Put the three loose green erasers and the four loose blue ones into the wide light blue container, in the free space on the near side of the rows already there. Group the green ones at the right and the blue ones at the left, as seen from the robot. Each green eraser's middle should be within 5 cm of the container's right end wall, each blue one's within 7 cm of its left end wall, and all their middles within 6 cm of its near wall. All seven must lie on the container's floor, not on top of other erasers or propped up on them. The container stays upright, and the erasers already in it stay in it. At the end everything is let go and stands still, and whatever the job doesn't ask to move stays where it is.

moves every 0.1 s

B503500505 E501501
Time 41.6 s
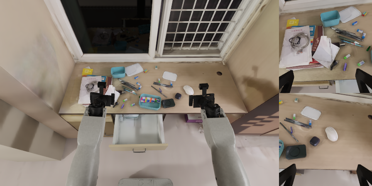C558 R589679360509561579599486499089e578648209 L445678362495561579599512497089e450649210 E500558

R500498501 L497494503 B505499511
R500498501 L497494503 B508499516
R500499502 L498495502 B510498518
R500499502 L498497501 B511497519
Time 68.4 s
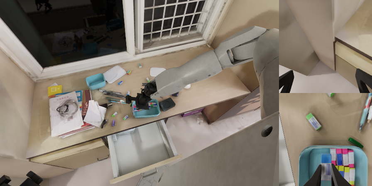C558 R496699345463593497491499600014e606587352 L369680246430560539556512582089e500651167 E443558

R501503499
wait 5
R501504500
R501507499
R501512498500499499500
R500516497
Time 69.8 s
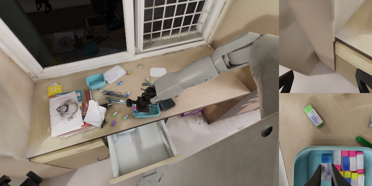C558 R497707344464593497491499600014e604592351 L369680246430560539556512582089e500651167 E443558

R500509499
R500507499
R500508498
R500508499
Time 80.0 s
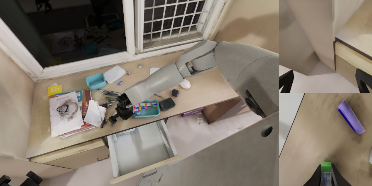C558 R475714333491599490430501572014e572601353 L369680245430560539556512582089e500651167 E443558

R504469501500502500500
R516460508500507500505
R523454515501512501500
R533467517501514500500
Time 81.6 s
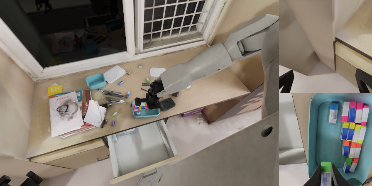C558 R516696344487599497484501599014e610578354 L369680245430560539556512582089e500651167 E443558

R511506504500504500500
R506507504e499497502
R504507502500502500500e498499502
R501505504
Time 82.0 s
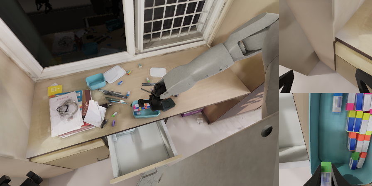C558 R521699343489599497488502599014e611576354 L369680245430560539556512582089e500651167 E443558

R496502506
R498505504
R499506503
R499505502
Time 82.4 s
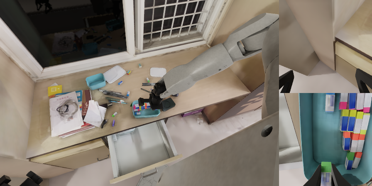C558 R521700345488599498489500599014e611577354 L369680245430560539556512582089e500651167 E443558

R497502499
R498501500
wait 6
R500504500
R500507500500501500500
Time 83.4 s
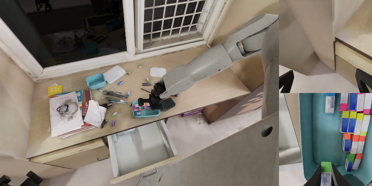C558 R521701345488599498489500599014e610577354 L369680245430560539556512582089e500651167 E443558

R499512500
R498516499500501501500
R498518498
R500518497500501499500
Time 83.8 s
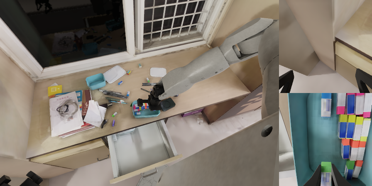C558 R519706346486599499490499600014e609580354 L369680245430560539556512582089e500651167 E443558

R501512497
R501510497
R501511499499501500500
R502509499
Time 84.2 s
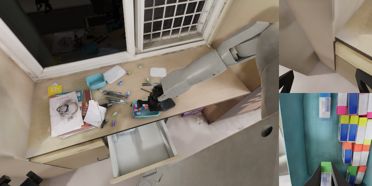C558 R519708347486599500491499600014e608583353 L369680245430560539556512582089e500651167 E443558

R502509498
R501509498
R500509497
R502509498
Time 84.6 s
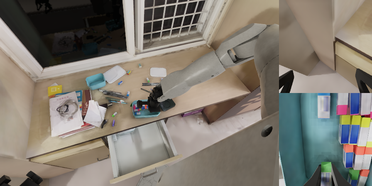C558 R519711347486599499492499600014e607584353 L369680245430560539556512582089e500651167 E443558

R502508498
R502507498e496501502
R501505497e496500503
R497502500
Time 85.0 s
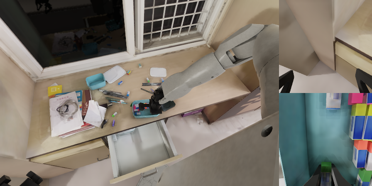C558 R522714344488599498491501600014e606585353 L369680245430560539556512582089e500651167 E443558

R495500503
R498501501
hold
hold
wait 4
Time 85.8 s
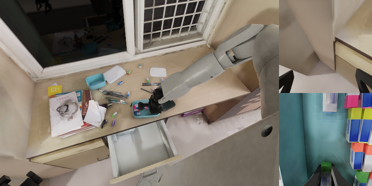C558 R521714345487599499491500600014e606585353 L369680245430560539556512582089e500651167 E443558

R499501500500500500514
R499501500500500500505
hold
hold
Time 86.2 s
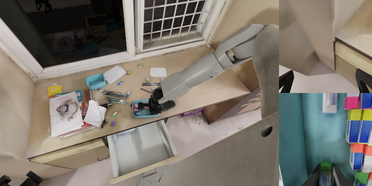C558 R520714345487599499491500600019e606585353 L369680245430560539556512582089e500651167 E443558

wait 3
R500500500
R500499500
R500496501
R500494501
R499490500
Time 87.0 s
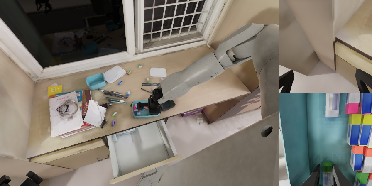C558 R519712344487599498491501600018e606584354 L369680245430560539556512582089e500651167 E443558

R501487502
R501482503
R500479503
R492476502501497500513
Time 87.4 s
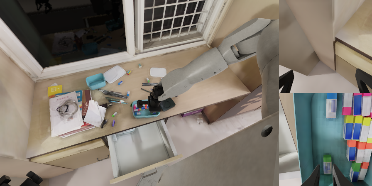C558 R519705344487599498491501600021e607580354 L369680245430560539556512582089e500651167 E443558

R485475502501495500513
R473481500501491500507
R465487500501489501500
R464492497500489501500
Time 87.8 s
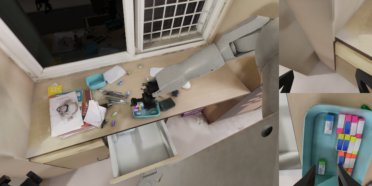C558 R511698345487599497480500598031e605580356 L369680245430560539556512582089e500651167 E443558

R464496496500489501500
R463499498501489500500
R463501497501488500500e467511507
R474500497500492501500e476505506
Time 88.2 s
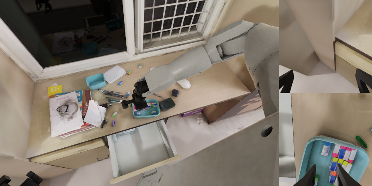C558 R496697342488599494464501593031e594585358 L369680245430560539556512582089e500651167 E443558

R470498500501491501500e474505506
R463498502501489501500
R458499503502488501500
R469499497501492501500
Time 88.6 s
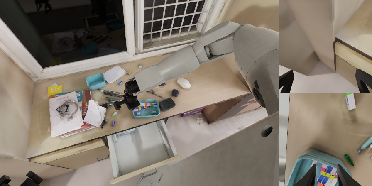C558 R483696344489599494452500587031e583587359 L369680245430560539556512582089e500651167 E443558

R471500496500492501500
R471503496500490500500
R466505500501489500500
R471500498500492501500
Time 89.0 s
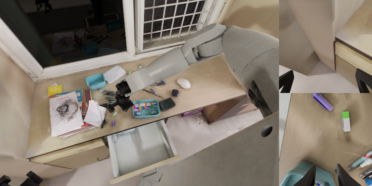C558 R476698343491599492442501581031e574589360 L369680245430560539556512582089e500651167 E443558

R470502496500492502500
R472508496500491501500
R475512501501492499500
R480509498501493500500
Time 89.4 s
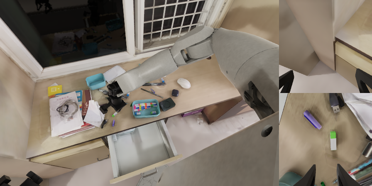C558 R465699342491599491434501575031e563591359 L369680245430560539556512582089e500651167 E443558

R484508497500495501500e487513494
R490511498500496500500e492515493
R496516499
R501517497500498499500
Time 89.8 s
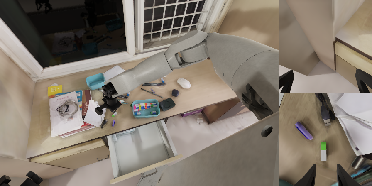C558 R457701342489599491429499571031e558595357 L369680245430560539556512582089e500651167 E443558

R501514496
R499510497500498499500
R500509498
R501510499
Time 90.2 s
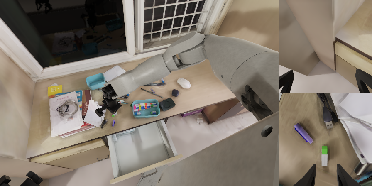C558 R457704341490599490428500569031e556596356 L369680245430560539556512582089e500651167 E443558

R502511500e501511495
R502509499e502510496
R506509496
R505506497
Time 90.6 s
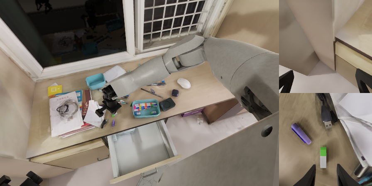C558 R456705342490599491428499569031e556598355 L369680245430560539556512582089e500651167 E443558

R502504499
R502504500
R503504499
R502504499
R502503499
R502503500
R501502500
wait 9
R500504499
R500505499
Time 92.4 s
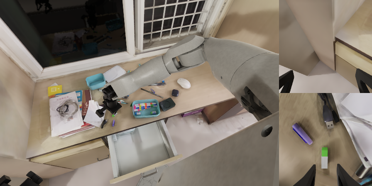C558 R457706341491599491428500569031e556598355 L369680245430560539556512582089e500651167 E443558

R501508499
R501511498
R501512498
R500512498
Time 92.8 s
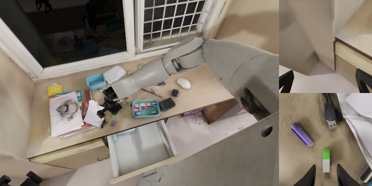C558 R458709341491599490428500569031e556600354 L369680245430560539556512582089e500651167 E443558

R500508499499499500500
R499507499
R498507500
R498507500
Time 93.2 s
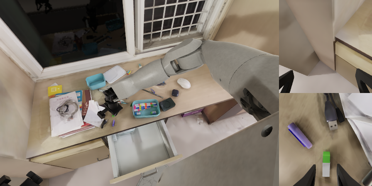C558 R458712341491599490427501569031e555601353 L369680245430560539556512582089e500651167 E443558

R499507498
R499507499
R499506500
R499505500
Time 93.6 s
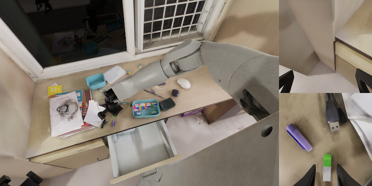C558 R458713341491599489427501569031e555602353 L369680245430560539556512582089e500651167 E443558

R499503499e502506497
R499502499
R501503498
hold
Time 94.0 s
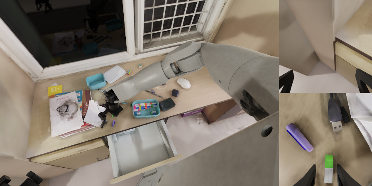C558 R459714341491599490427501568031e555603352 L369680245430560539556512582089e500651167 E443558

R498501500
R498500500
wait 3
R499501501501500501477
R499501501501500501477
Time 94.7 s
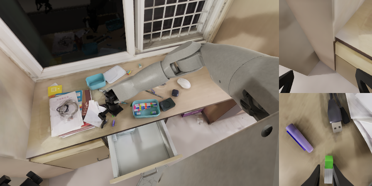C558 R458714340491599490427500568013e555603352 L369680245430560539556512582089e500651167 E443558

R500498501501500500490
R500496500
R501483501500501500500
R504471502
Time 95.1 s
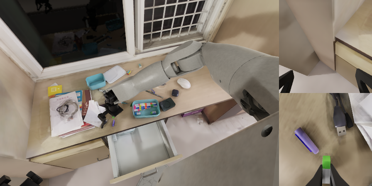C558 R459713338492599490427501568010e556602352 L369680245430560539556512582089e500651167 E443558

R516460506500506501500
R526455509501511501500
R537469507500512499500
R542486505500511498500
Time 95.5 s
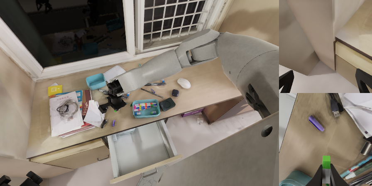C558 R466693341488599491437500578010e570594358 L369680245430560539556512582089e500651167 E443558

R544495503499511498500
R533501499499507498500
R532503499499508499500
R532501502500511500500
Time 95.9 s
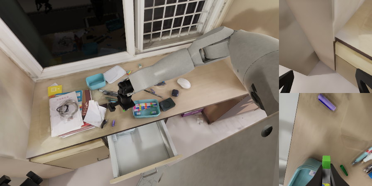C558 R479693340488599491447501585010e582591358 L369680245430560539556512582089e500651167 E443558

R539500500499512499500
R533505502499507497500
R534507500499507497500
R534504501499510499500
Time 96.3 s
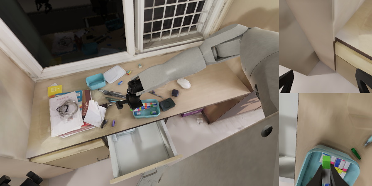C558 R490693341488599492459503591011e592588357 L369680245430560539556512582089e500651167 E443558

R539502499499512500500
R533505501500507498500
R533506501499507498500e518484501
R532502501499510500500e520481501
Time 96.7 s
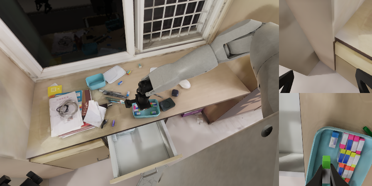C558 R503694340488599491472505596011e601583356 L369680245430560539556512582089e500651167 E443558

R533498502499511500500
R525500507501507499500
R524506504500506499500
R522507500499506500500
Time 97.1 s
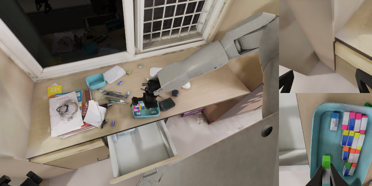C558 R513694342487599493482505598011e608577356 L369680245430560539556512582089e500651167 E443558

R522507498499506500500
R521506501500505499500
R514504502500503499500
R508506500500502500500
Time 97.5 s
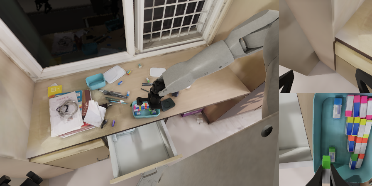C558 R519695342487599493488506599011e611574355 L369680245430560539556512582089e500651167 E443558

R505508500
R506510499500502500500
R505509500
R505508500
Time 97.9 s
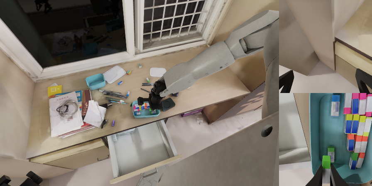C558 R520697343486599494490505599011e611574355 L369680245430560539556512582089e500651167 E443558

R503508499
R501510498
R501508498
R502505498
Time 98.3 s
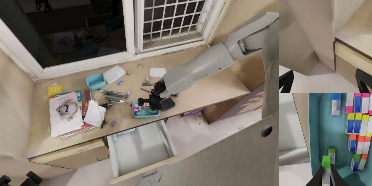C558 R520699342487599493490506599011e611576355 L369680245430560539556512582089e500651167 E443558

R502503499
R501502500
R501502500
R501502500
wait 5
R500504500
R500507499499500500500
R502512498498500499500
R503516497
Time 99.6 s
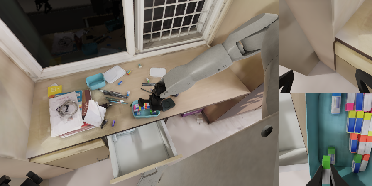C558 R521702343487599493490506599011e610577354 L369680245430560539556512582089e500651167 E443558

R502517496497500499500
R503517495497500499500
R501511497
R501509498
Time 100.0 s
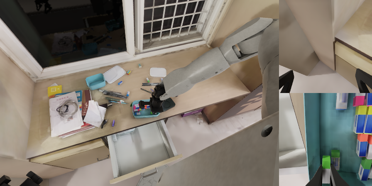C558 R522707342488599490491509599011e609580354 L369680245430560539556512582089e500651167 E443558

R500510498498500500500
R500508498
R500508498
R500508500
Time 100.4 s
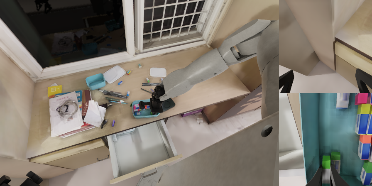C558 R522709342488599489491510599011e608581354 L369680245430560539556512582089e500651167 E443558

R499508498
R500508498
R500506498
R500506499
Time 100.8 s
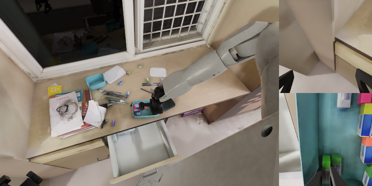C558 R522711341488599489491510599011e607583353 L369680245430560539556512582089e500651167 E443558

R500505499
R500504499
R500503498
R500502498e497499503
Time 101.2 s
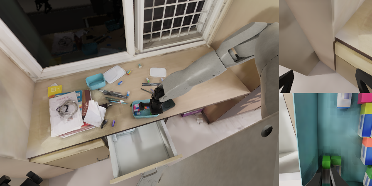C558 R523712341488599489490510599010e607583353 L369680245430560539556512582089e500651167 E443558

R500502499e497499503
R496499502
R496500503
R502503499
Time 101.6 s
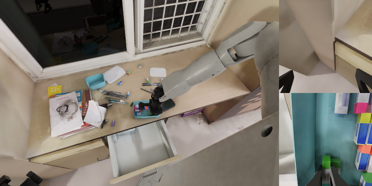C558 R522712341487598488490511599010e607583354 L369680245430560539556512582089e500651167 E443558

R503503498
R501502499
hold
R498500501
